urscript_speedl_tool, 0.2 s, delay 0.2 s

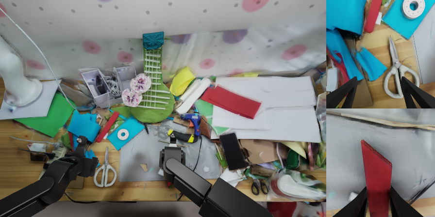R 46 809 121, 5 100 -2, 100 -5 -6, 32. L -294 742 122, 8 94 34, 98 0 -20, 69. Camera 836, 1 90 43, 100 -1 0

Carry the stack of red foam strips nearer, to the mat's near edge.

speedl(in_tool([-0.012, -0.003, 0.014, 0.00, -0.04, -0.01]), a=5) # right
rq_move(188) # right
speedl(in_tool([-0.001, -0.012, -0.017, 0.00, 0.15, 0.10]), a=5) # left
rq_move(77) # left
